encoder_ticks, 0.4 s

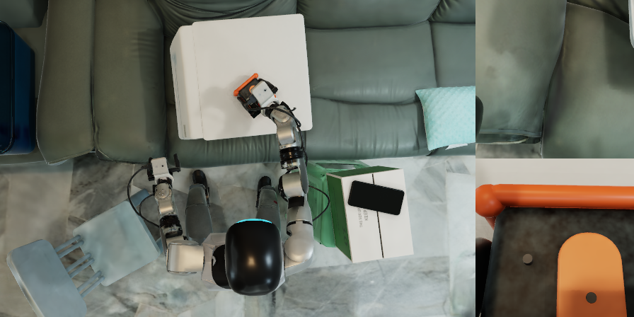R joints -75 -16 15 60 4 24 34, 441 -13 774, 58 58 -58, 68 -73 -5, 75. L joints -6 8 14 26 -9 6 -6, 213 280 630, 71 18 -68, 19 -98 -7, 78. Camera 274 24 1900, -4 0 -100, 4 -100 0
1199,1869,2224,2728,2088,2324,2440,75,1980,2135,2208,2346,1943,2115,1975,78

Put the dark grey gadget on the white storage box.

1201,1876,2222,2724,2089,2330,2427,78,1980,2135,2208,2346,1943,2115,1975,78
